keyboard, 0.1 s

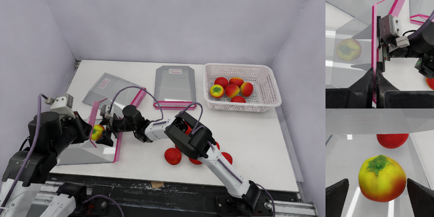R -300 779 420, -99 12 -2, -2 3 100, 88. L -278 606 350, 14 50 86, 97 -26 -1, 3. Camera 838, -2 82 57, 100 3 0

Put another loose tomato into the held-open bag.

R> x1 L> x3
